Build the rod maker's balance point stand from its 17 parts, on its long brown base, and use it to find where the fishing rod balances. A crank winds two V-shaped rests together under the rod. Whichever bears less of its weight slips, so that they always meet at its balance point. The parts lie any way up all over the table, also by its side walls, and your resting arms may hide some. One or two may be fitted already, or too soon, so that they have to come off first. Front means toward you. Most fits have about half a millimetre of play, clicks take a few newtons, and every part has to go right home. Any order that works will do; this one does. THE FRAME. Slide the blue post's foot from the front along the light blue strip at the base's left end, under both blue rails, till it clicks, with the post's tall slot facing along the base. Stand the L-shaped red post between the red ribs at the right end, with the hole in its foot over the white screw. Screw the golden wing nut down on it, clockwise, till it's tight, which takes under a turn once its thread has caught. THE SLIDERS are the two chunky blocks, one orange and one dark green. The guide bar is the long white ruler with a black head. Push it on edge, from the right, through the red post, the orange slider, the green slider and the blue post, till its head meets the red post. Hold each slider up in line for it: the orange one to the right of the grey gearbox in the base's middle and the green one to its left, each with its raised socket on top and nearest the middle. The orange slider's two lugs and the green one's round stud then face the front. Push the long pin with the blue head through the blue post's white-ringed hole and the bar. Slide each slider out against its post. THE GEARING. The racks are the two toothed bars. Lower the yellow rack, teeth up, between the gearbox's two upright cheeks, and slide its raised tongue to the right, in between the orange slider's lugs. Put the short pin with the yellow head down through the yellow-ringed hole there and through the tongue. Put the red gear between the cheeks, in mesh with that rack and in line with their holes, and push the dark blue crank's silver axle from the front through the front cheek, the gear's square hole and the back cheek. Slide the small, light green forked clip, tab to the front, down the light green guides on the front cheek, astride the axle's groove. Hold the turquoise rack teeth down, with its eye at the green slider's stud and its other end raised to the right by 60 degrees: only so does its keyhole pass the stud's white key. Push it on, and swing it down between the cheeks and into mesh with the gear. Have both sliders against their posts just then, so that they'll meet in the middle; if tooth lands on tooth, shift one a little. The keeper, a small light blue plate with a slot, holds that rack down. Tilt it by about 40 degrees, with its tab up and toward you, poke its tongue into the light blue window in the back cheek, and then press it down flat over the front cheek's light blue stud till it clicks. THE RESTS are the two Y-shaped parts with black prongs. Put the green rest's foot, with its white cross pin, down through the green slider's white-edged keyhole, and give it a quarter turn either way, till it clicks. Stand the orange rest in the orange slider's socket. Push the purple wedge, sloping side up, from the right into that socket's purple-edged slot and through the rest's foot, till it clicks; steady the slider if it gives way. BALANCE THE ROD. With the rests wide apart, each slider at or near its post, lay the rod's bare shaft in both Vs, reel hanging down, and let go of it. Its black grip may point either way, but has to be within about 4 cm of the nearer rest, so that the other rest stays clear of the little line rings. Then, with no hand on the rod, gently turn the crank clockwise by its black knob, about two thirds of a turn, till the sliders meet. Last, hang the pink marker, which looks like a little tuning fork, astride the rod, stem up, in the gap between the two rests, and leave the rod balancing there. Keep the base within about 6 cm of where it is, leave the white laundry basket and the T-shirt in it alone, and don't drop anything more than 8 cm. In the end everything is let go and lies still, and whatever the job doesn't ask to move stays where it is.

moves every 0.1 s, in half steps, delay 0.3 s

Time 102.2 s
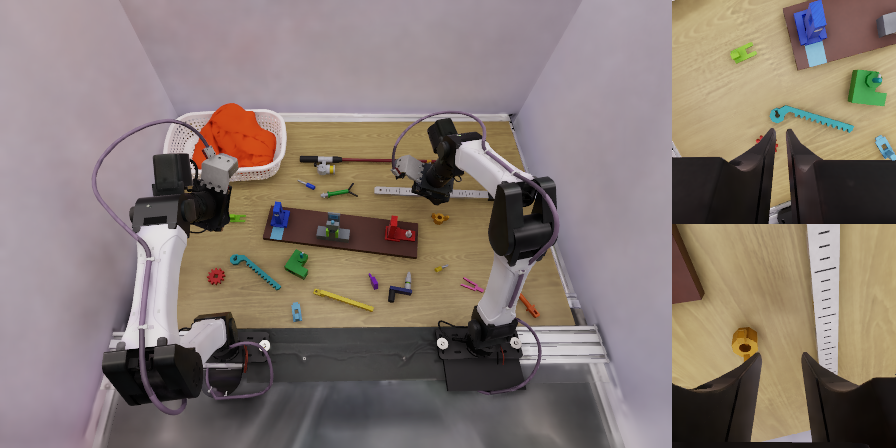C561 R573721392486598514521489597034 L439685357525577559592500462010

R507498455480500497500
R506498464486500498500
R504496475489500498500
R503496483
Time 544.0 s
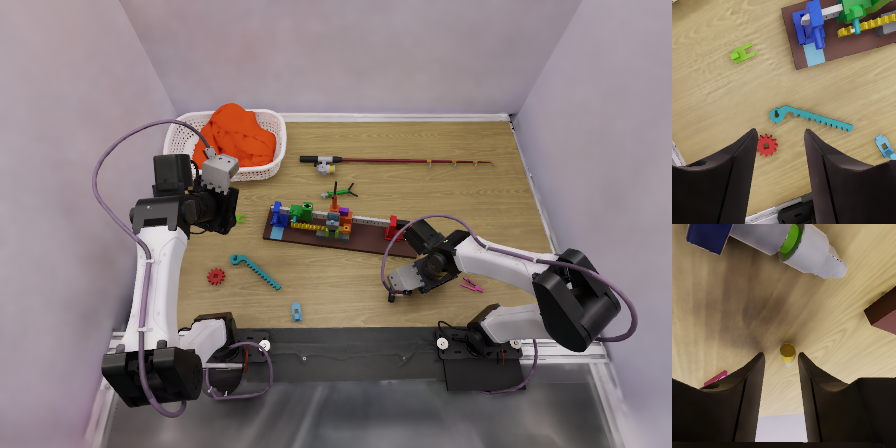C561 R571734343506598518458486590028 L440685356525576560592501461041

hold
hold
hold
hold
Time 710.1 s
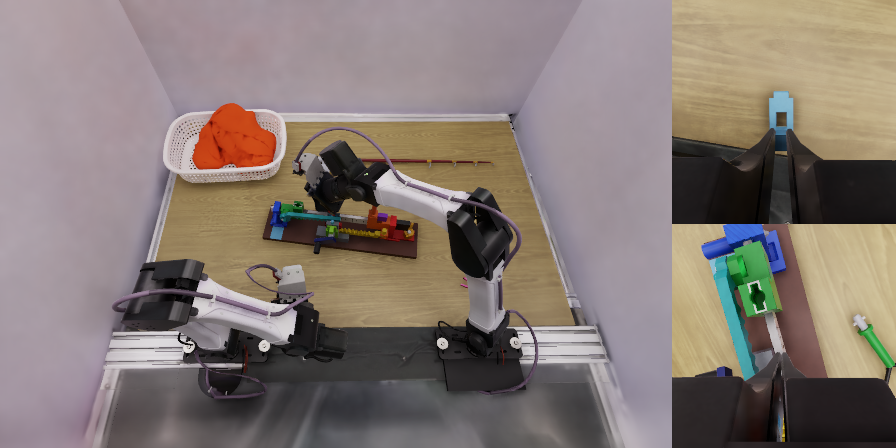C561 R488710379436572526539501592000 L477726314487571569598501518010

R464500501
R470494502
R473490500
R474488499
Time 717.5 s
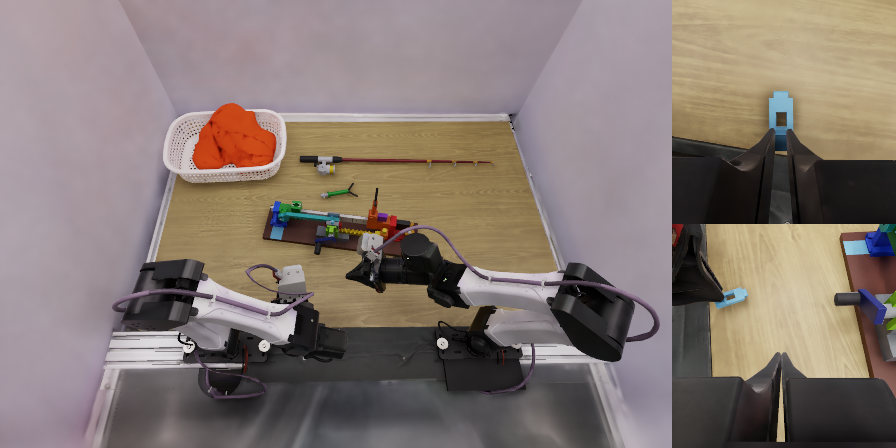C561 R508710329406530517517499599000 L477726314487571569598501518010

R520528508497506492500 L510468500
R523534508496506491500 L520442500497500500491
R525536507494506487500 L522422499
R522534507495506489500 L513422501495500503491
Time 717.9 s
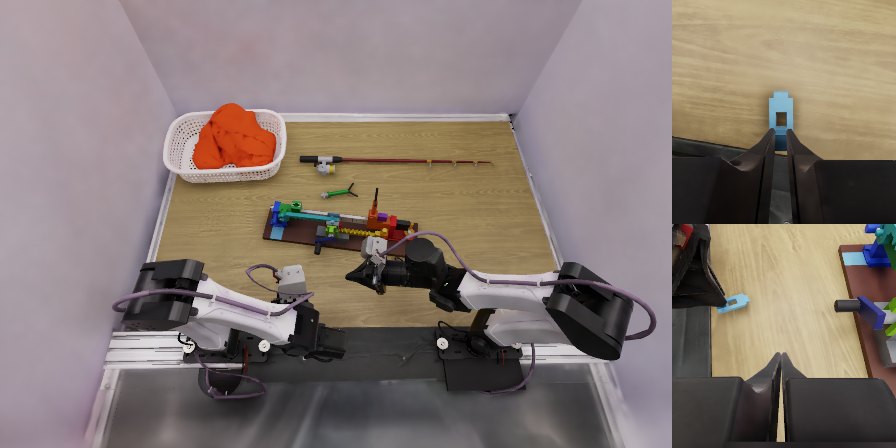C561 R507708329405525517517498599000 L479725314488571569598499518010

R517524507496506491500 L508420501493500507491
R515520507497504492500 L505422504491500509491
R509514506498504494500 L508416504487500506491
R505506504 L498440501489500508491
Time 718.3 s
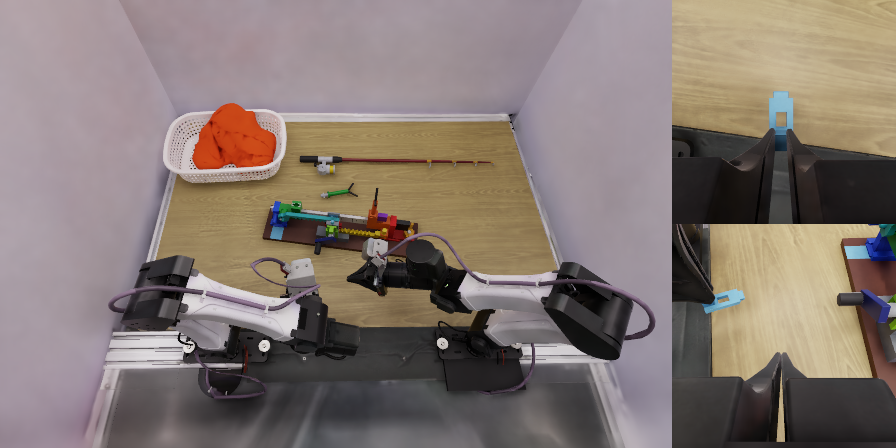C561 R509711329405528517517499598000 L486714314493572569598494517010

R501502502 L496444501484502509491
R501500502 L497442500483502510491
L510428503481502504491
R498496501 L507444500483502504491
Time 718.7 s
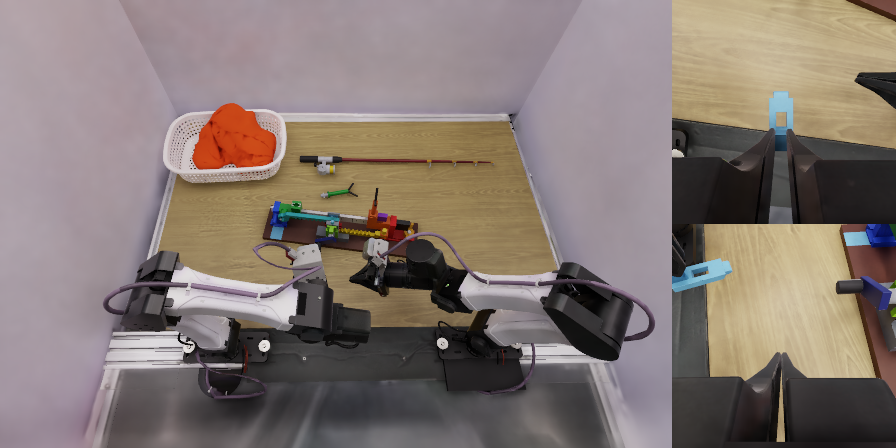C561 R510713329406530517518500598000 L491702315495574567598491518010

R500496503 L503450500482506506491
R500496503 L501452502480506507491
R500496503 L510436507477508502491
R498496501 L508448504481506501491
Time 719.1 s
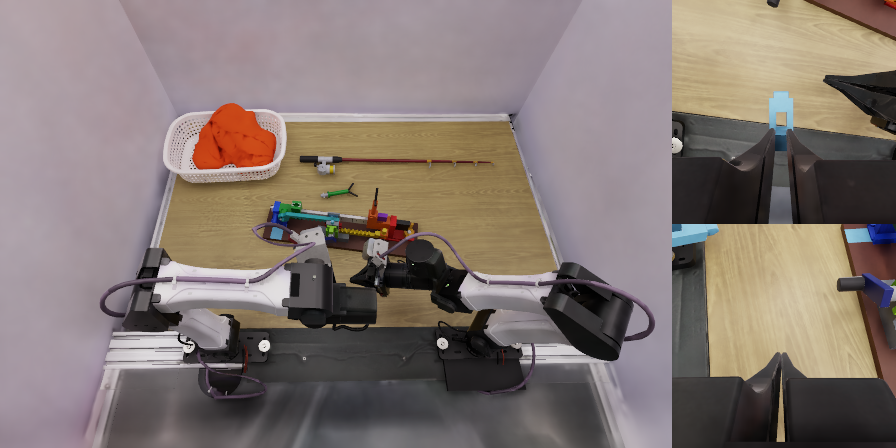C561 R510713329406531517518500598000 L496690316499577564597486518010

R498496501 L506452505480510502491
L506452508480514502491
L512438516479516498491
L508450511482514498491
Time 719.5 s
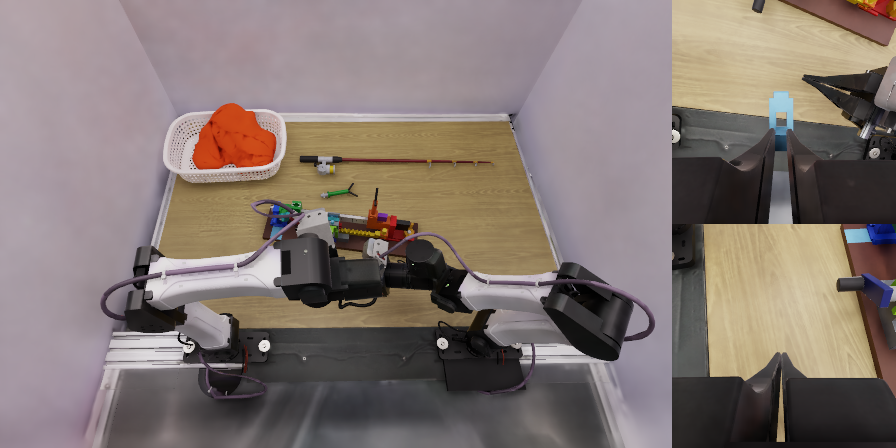C561 R510713329407531518519500598000 L499679319504580559597482517010

L507454517482520498491
L507458524481524501491
L514448537479528498491
L514460527483526497491
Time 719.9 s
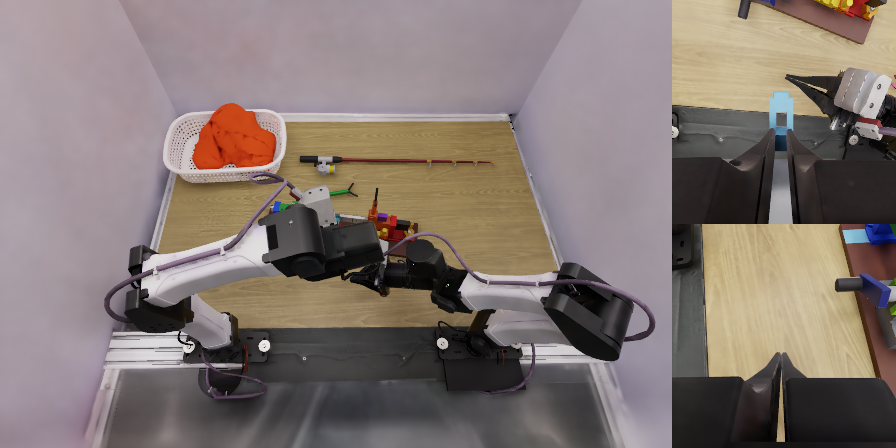C561 R510713330407531518519500598000 L501668323510583555597479515010

L514484534481530504491
L514506544480536510491
L522514568477538512491
L519512550481532508491
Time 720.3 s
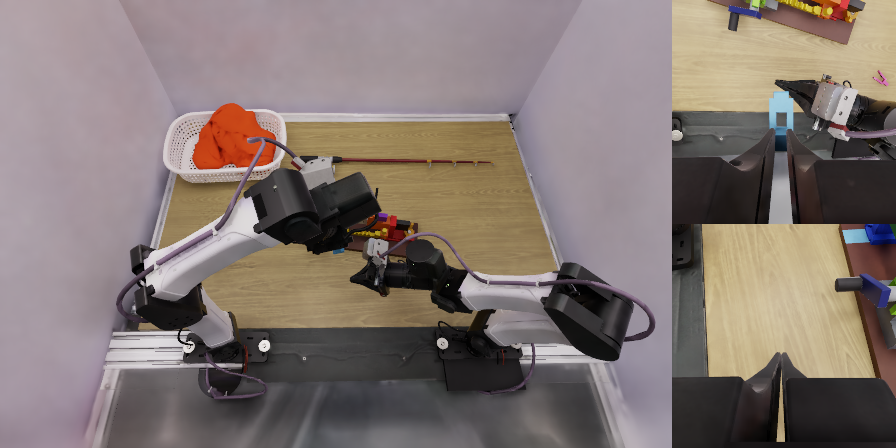C561 R510713330407531518519500598000 L502660330516585550597477509010

L521526539480532507491
L517540534479532508491
L516552547477528509491
L515544546480522507491
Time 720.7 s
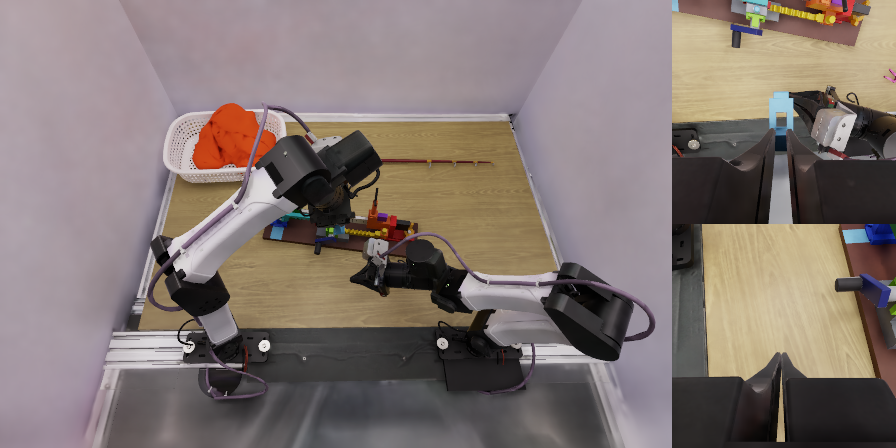C561 R510713330407531518519500598000 L503662342513590542599484502010

L516550543479520505491
L516552540480520502491
L513558550480518502491
L514548544483514500491
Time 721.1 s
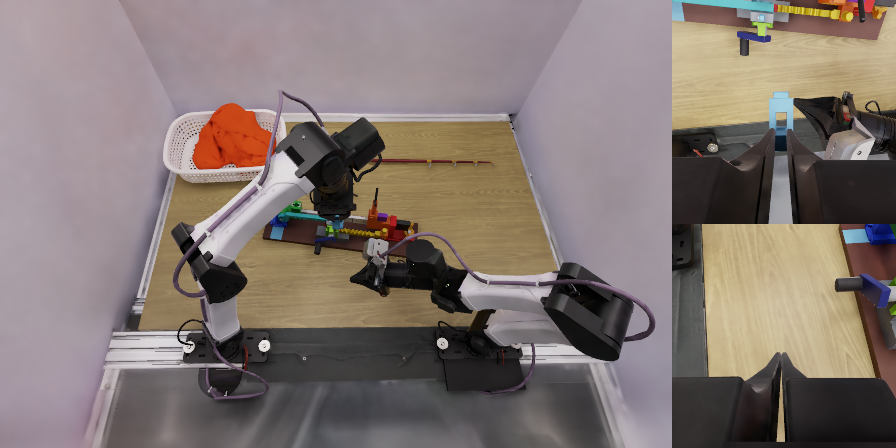C561 R510713330407531518519500598000 L503670349508595532600493495010

L514554544483514500491
L513558542483514497491
L509564547482512498491
L510556542483510497491
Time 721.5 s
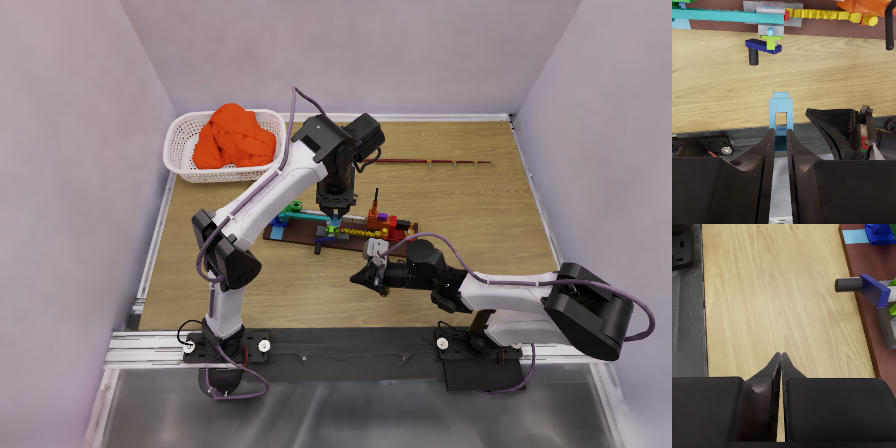C561 R510713330407531518519500598000 L502679355502597522600500491010

L508558536483508497491
L510550527487508495491
L509540526488508494491
L505540524488506494491
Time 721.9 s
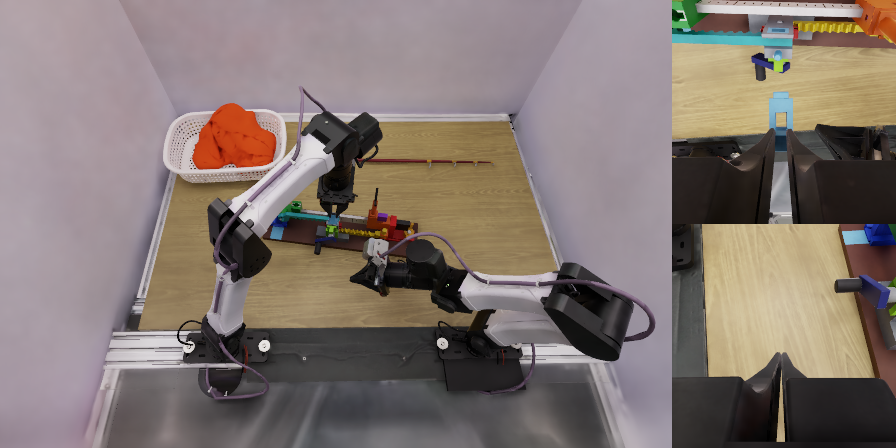C561 R510713330406530518519500598000 L501689361498599515599504488010

L504542519487504495491
L506534515488504494491
L507528510490504493491
L506528508490504493491
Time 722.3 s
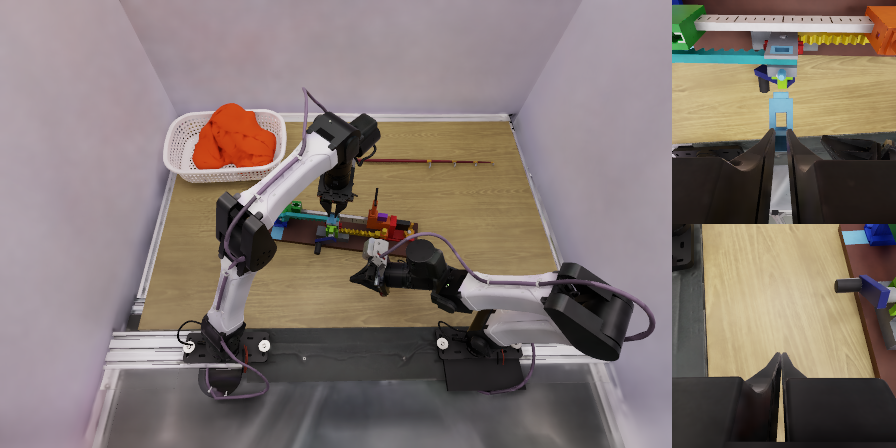C561 R510713330406530518519500598000 L500693365497599512599505486010

L507528510491502494491
L504532509489502495491
L504536509488502496491
L503530508489502495491
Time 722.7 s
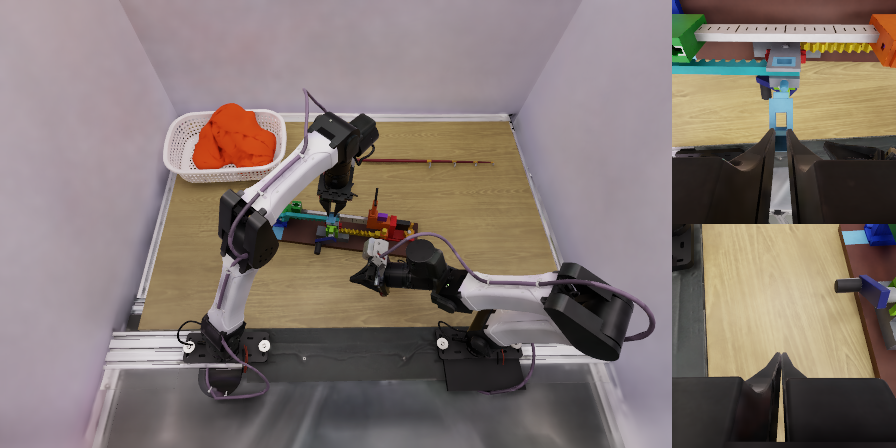C561 R510713330406530518519500598000 L500695366497599511599505485010

L503522505491502494491
L507516503493502493491
L508514501494502492491
L507514500493500493491
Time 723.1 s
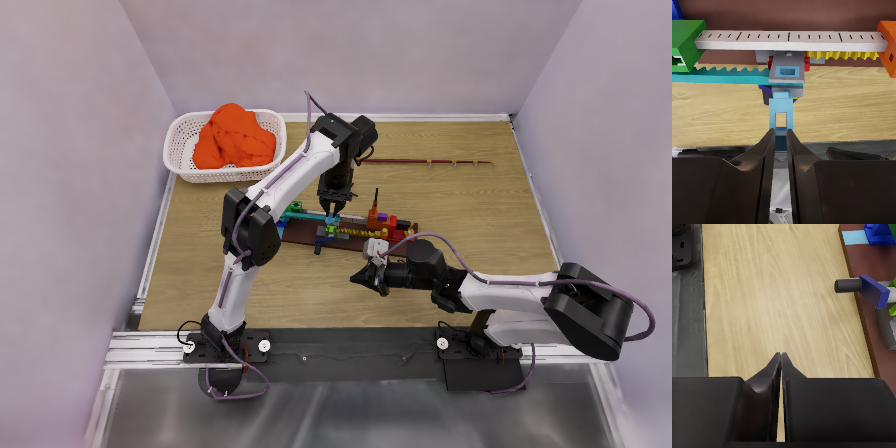C561 R510713330406530518519500598000 L499698367495600508599506485010

L507514500491500491491
L504512499493500493491
L504510499494500495491
L504508499
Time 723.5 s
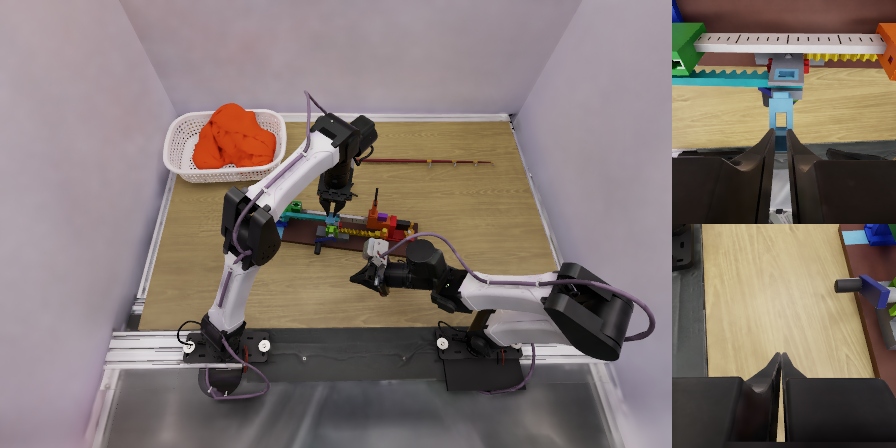C561 R510713330406530518519500598000 L499698367496600508599505485010

L504504499
hold
hold
hold
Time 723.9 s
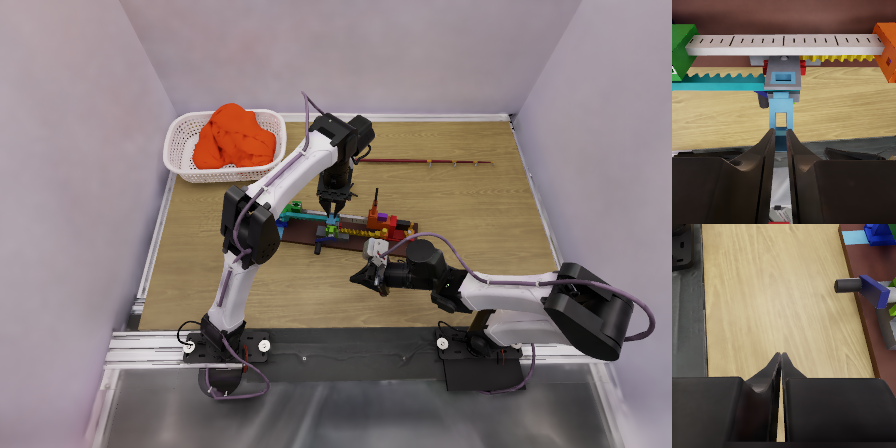C561 R510713330406530518519500598000 L500700367499600505599502485010

hold
L500504500503502500491
L501508502506502498491
L501508504506502498491
L499500506506502498491
L498498504
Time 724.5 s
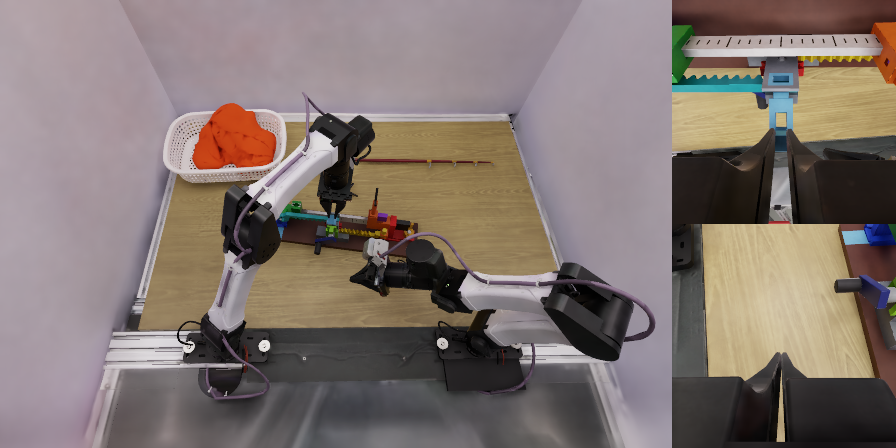C561 R510713330406530518519500598000 L501701368499600506599501485010

L497498507
L497498507
L497498507
L497498507
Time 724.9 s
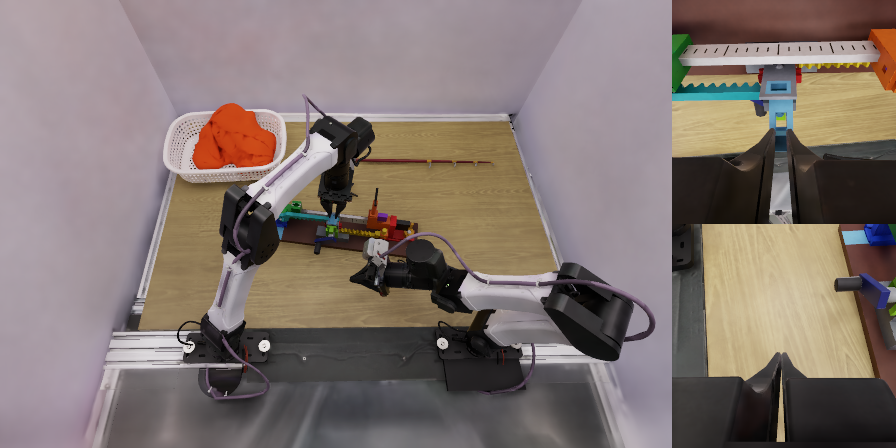C561 R510713330406530518519500598000 L501701368500600506599501484010

L497498507
L497498507
L497498507
L497498507
L497498507
L497498507
L499498506
L498498504
L498498504
L498498504
L498498504
L496498505
L496498505
L495496506506500501491
L495496506
L495498506
L495498506
L495498506
L495498506
L495498506
L496498505
L496498505
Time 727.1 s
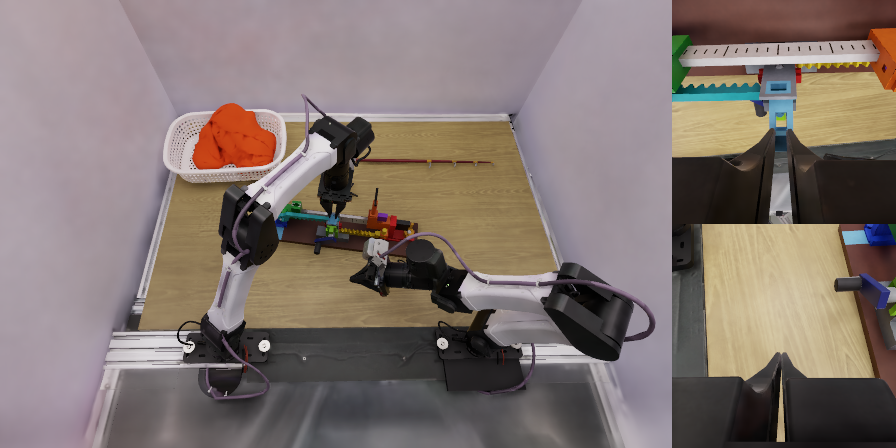C561 R510713330406530518519500598000 L501701368501600507599500483010

L496498505
L496498505
L496498505
L496498505
L496498505
L493498505
L492496506
L492496506
L490496507
L490496507
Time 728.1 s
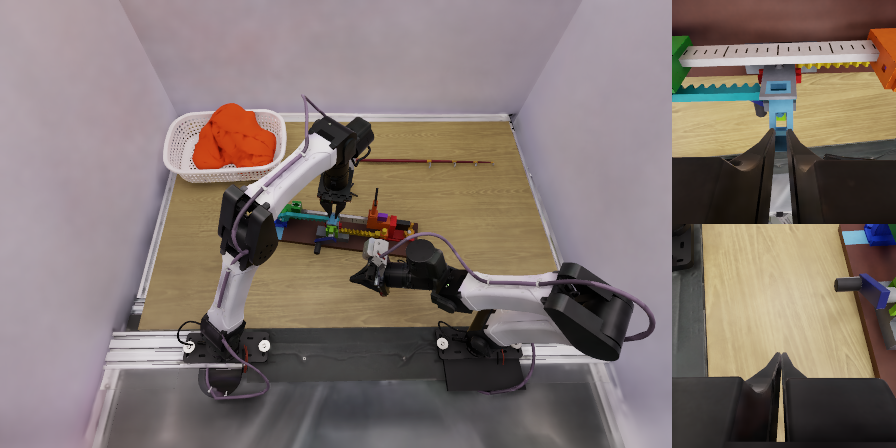C561 R510713330406530518519500598000 L501701368501600507599500483010

L490496507
L490496507
L490496507
L492496506
L492496506
L495496503
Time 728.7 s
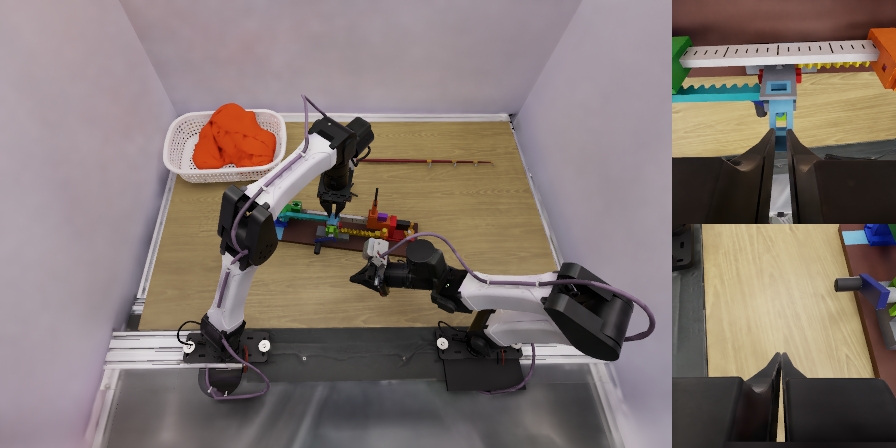C561 R510713330406530518519500598000 L500701368501600507598500483010

L494496499
L494496499
L494496499
L494496499
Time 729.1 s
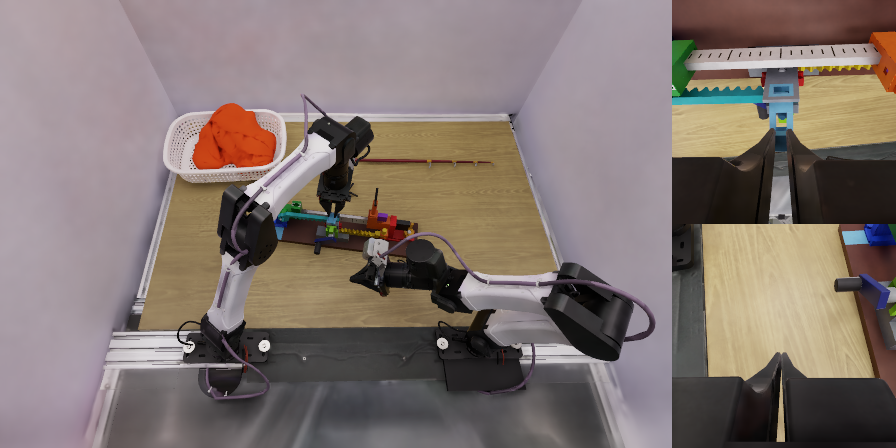C561 R510713330406530518519500598000 L500701369501600508598501483010

L494496499
L494496499
L496496498
L496496498
L496496498
L500498497507498500491
L504498495513496501491
L504500495519496499491
L505500497522498499491
L504502495526500501491
L505504494527502503491
L505506494527502503491
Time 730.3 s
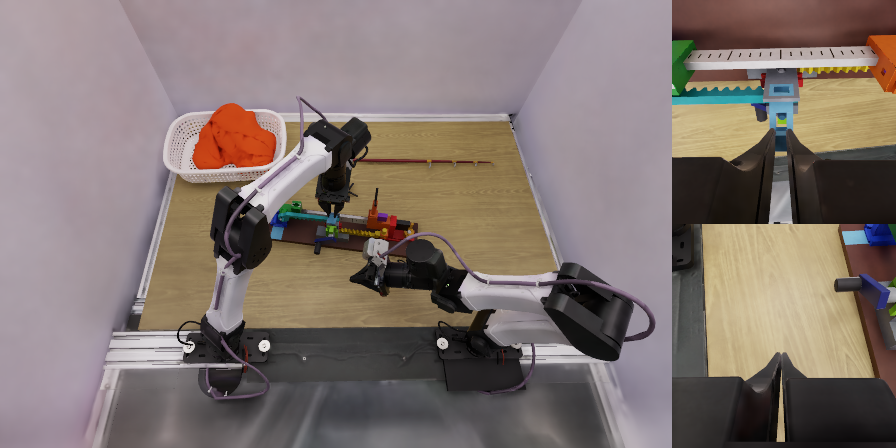C561 R510713330406530518519500598000 L500701369504599514599498485010

L505506494527500503491
L505508494527500503491
L505508494528500505491
L504508492530500504491
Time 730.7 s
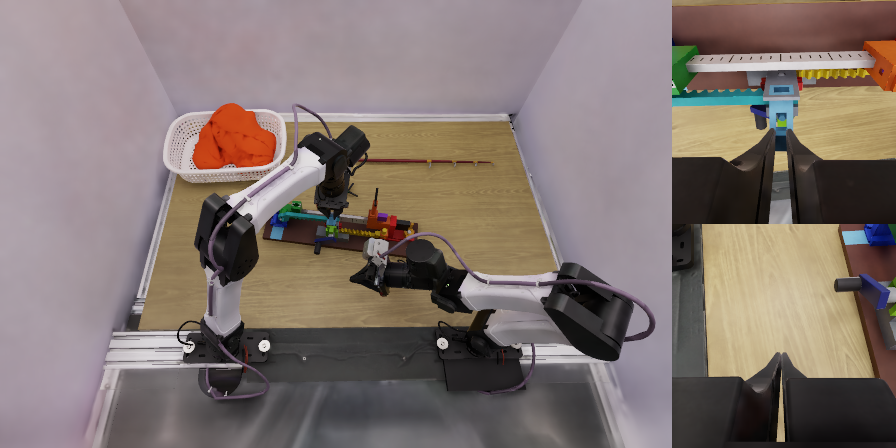C561 R510713330406530518519500598000 L500702368506596526599498485010

L504510492532500504491
L503512490532500504491
L503512490532500504491
L503512490532500504491
